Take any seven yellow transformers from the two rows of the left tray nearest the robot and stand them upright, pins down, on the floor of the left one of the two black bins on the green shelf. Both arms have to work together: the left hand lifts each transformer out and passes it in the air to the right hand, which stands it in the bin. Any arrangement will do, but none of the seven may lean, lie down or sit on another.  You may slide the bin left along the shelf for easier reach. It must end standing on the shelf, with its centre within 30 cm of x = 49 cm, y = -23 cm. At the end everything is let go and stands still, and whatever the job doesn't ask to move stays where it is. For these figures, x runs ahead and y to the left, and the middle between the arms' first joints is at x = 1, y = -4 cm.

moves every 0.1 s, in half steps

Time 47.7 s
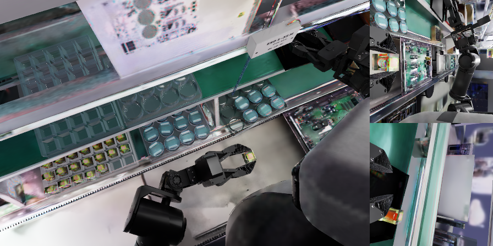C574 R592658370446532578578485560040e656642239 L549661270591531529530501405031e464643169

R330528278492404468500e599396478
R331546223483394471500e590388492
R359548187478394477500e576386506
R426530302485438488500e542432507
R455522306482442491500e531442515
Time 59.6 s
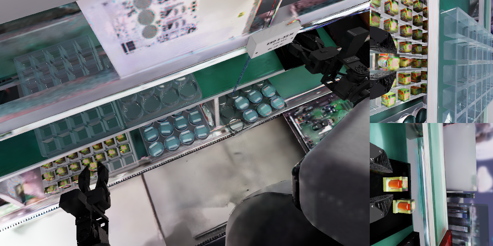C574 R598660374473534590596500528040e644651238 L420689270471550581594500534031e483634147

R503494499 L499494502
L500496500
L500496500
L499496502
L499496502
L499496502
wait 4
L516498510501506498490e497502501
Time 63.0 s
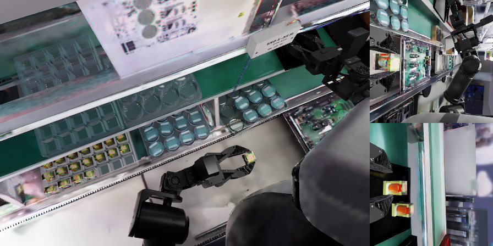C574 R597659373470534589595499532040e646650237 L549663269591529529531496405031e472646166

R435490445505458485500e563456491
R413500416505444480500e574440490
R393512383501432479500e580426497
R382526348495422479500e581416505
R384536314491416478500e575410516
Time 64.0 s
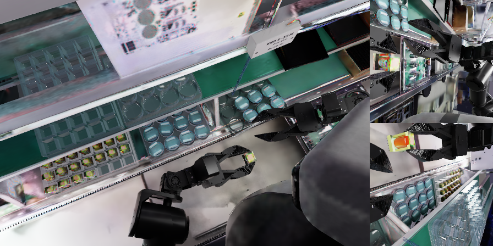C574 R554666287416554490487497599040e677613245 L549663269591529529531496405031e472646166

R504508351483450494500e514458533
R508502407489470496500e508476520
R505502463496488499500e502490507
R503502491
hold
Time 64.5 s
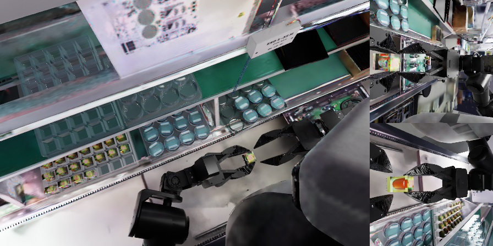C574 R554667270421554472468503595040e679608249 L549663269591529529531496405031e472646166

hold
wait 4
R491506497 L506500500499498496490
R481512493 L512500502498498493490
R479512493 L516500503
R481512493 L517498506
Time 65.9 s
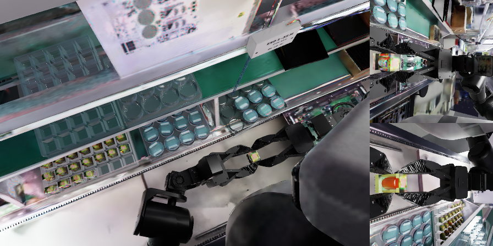C574 R551670269421554472468503595031e678608255 L552663270592527529532494405031e474647167

R499500502500500500488
L499498502500500500514
L497496501500500500512
L494490500500500500510
L490488499
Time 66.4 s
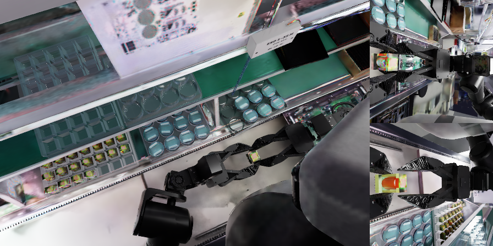C574 R551670269421555472468503595031e678608255 L552661270592526529532494405041e474647167

Re500492511 L488486498
Re500490511 L489488496
L489490496
L491492497
L492496497
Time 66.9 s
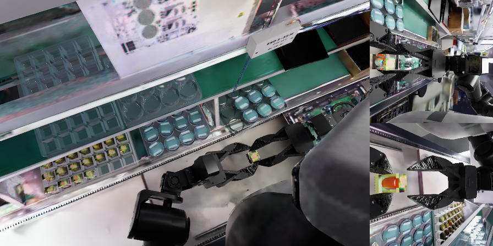C574 R551670269421555472468503595031e678607256 L550658269592526530532495405041e473646166

R500492500 L492488497
R500486500 L491478497
R498482499 L491472497
R498484499 L492480499
R499490497 L494492500
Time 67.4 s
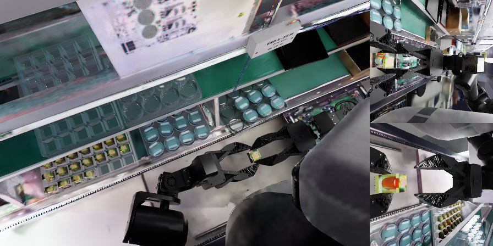C574 R551667269421555472468503595031e678607256 L549653269592526529532494405041e472646166

L496500501
Re502492507
Re502492507
hold
hold
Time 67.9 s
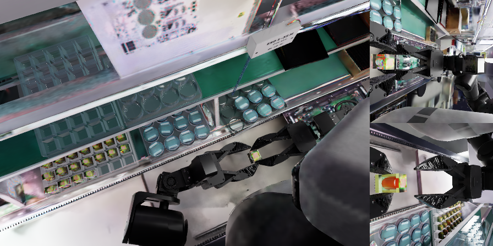C574 R551667269421555472468503595031e679606256 L548653269592526530532494405041e472646166

hold
L485510512500494500500e501498496
L447534543496478501500e506496489
L385572578490456503500e511494481
L316606598487436506500e518490473
L248630589482420508500e520486467
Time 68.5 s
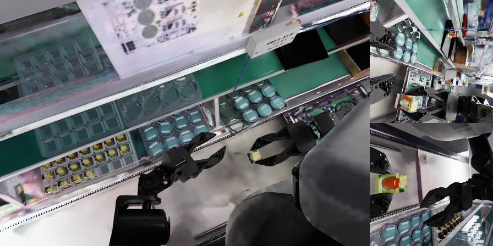C574 R551667269421555472468503595031e679606256 L521668285576531557562491422041e474644162

L190640553480410510500e522482461
L297588517487444506500e515488476
L278586478488440509500e516486474
L203592439489420513500e523478466
L277578435486442510500e516484474
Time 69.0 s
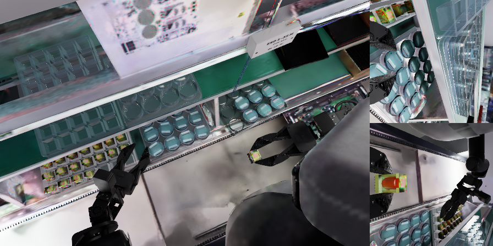C574 R551667269421555472468503595031e679606256 L456692283527544586596491475041e479640155

L297554409488446511500e515484476
L267546379491436514500e518480474
L267550349488436515500e516478472
L362524393493460508500e510486482
L447510453497484503500e505494493
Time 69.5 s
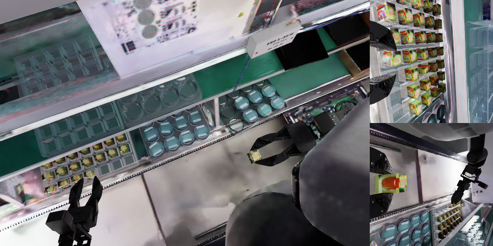C574 R551667269421555472468503595031e679606256 L412700259486550586599500517041e482636150

L489504488
L499502496
L499504496
L499504497
L499504497
hold
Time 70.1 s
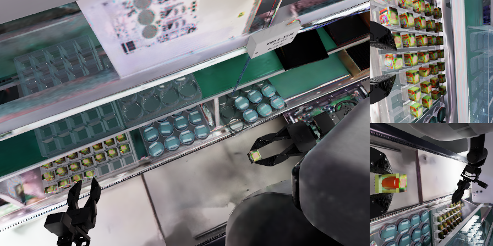C574 R551667269421555472468503595031e679606256 L411701258485550585598500517041e482636149

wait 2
R499502527502508501490e499506496
R497504597510528501490e497520480
R506502691520556503490e491544461
R531490766527580508490e480566448
R575472809529598514490e468584442
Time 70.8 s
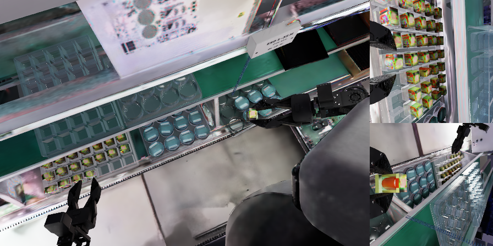C574 R553667302416553508504492600031e677614250 L411701258485550585598500517041e482636149

R625458816526608518490e451596447
R589472685513564511490e465562473
R610470662510562514490e456564480
R664476688507586522490e434586477
R701490686503596527490e418594481
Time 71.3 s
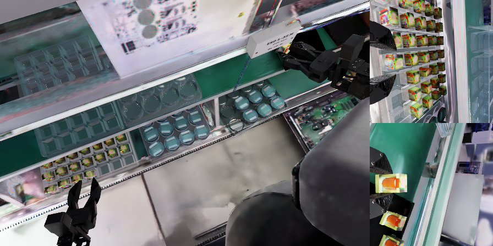C574 R585660361443539572573485566031e665633240 L411701258485550585598500517041e482636149

R666506623497578527490e420580493
R626518577495558521490e432560499
R571514540497534514490e457536502
R528504516500514506490e482514502
R505500504
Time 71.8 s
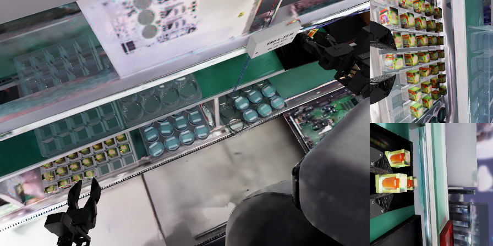C574 R612663379474534590596499528031e652646239 L411701258485550585598500517041e482636150

hold
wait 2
R498506512 L498508506500496500500
R496512522 L496516511500492500500
R492516523 L498518516
R491512520 L498514516
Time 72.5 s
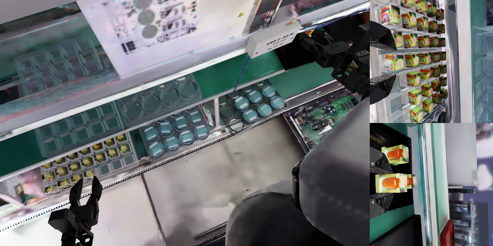C574 R611665383474534590596500527031e651647242 L411704260482550585598500521041e483638151

R491514514 L498512518
R495516509 L499510521
R497516503 L499508521500500500494
R497512501 L498508518500500500494
R496506501498498499514 L499506510500502500478
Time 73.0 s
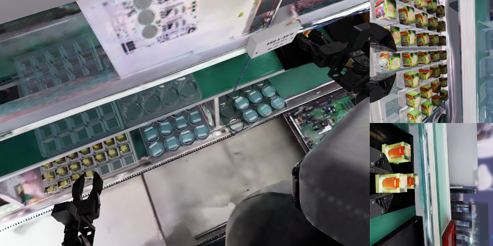C574 R611668384474534590596499528031e650647243 L410706264482550585598500521035e481640154

R496504501498498499511 L501502504500502500481
R496500499500498500509 L499498502500500500486
L501498503500500500488
R499504497 L501498503500500500488
R501506498 L501498503500500500488
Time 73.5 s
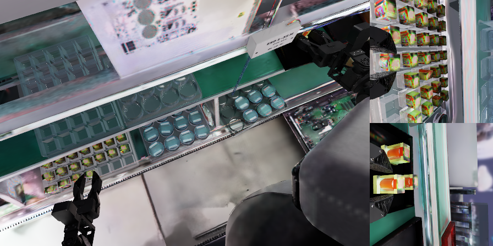C574 R610667385473534590596500528040e650647243 L410706264482550585598500521031e481640154

R501504498
R499502496 L499486502
R500498494 L499474502
R503496492 L498468499
R502496494 L496476499
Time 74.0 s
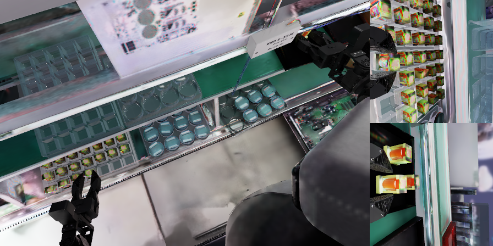C574 R611667383473534590596499529040e651647242 L411702265482550585598500521031e481639153

R504494489 L496476499
R503492484 L496474499
R506492483 L496472499
R505492485 L498474499
R505494487 L498478499
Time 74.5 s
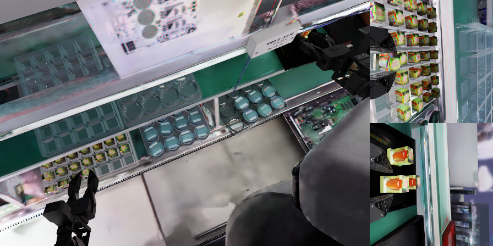C574 R612666380473534590596499529040e651646239 L411697265482550585598500521031e481638151

R503494486 L498480499
R502494488 L497482497
R503496492 L496486499
R504488489 L496482499
R503480484 L498476499
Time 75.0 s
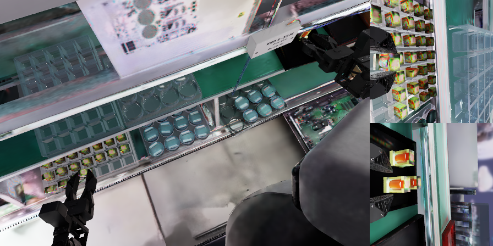C574 R612664377473535590596499529040e652646237 L411693265482550585598500521031e480636150

R506474483 L498472499
R509476482 L498472499
R507482486 L496478499
R505490493 L496488499
R501496498 L498496499
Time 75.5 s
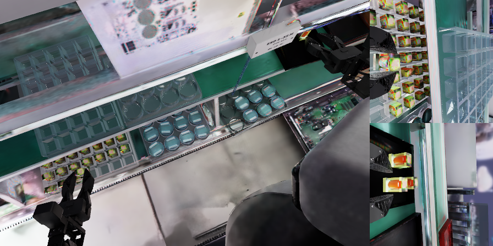C574 R613660374473534590596499529040e653644234 L411688265482550585598500521031e480635149

hold
hold
L514500509500506500490e497500501
L556498539503518497490e494506506
L619496576506536494490e490512516
L679488606509552493490e487520525
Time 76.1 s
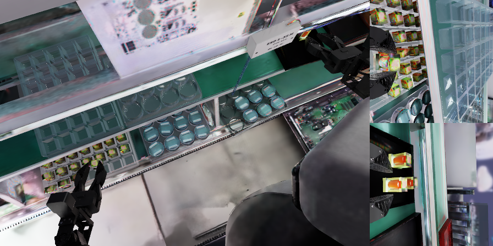C574 R613660374473534590596499529040e653644234 L426688274498548587600497504031e479637151

L728478611511566493490e484524533
L766464599513576492490e481526536
L789452571514582490490e480526539
L793442534515584493490e481524540
L786434496517584495490e481522540
